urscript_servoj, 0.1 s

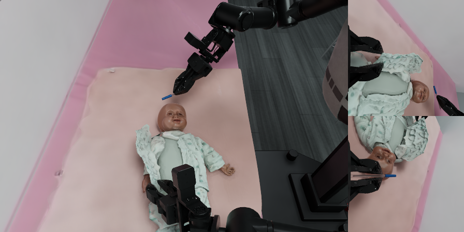R joints -24 -42 23 -112 -59 61 -12, 544 -177 155, 64 33 -70, 45 -89 -1, 7. L joints -34 40 -33 -72 13 7 -47, 607 195 129, 49 -68 -55, -87 -44 -23, 24. Camera 536 522 855, 2 -64 -77, -100 -1 -1
servoj([-0.4194, -0.7319, 0.4045, -1.9502, -1.0247, 1.0594, -0.2179]) # right
rq_move(235) # right
servoj([-0.5857, 0.6954, -0.5831, -1.2504, 0.2338, 0.1244, -0.8129]) # left
rq_move(189) # left

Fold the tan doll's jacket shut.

servoj([-0.3293, -0.8313, 0.3621, -1.9040, -0.9218, 0.9448, -0.0322]) # right
rq_move(255) # right
servoj([-0.5457, 0.7422, -0.6037, -1.2972, 0.1604, 0.0066, -0.7769]) # left
rq_move(193) # left
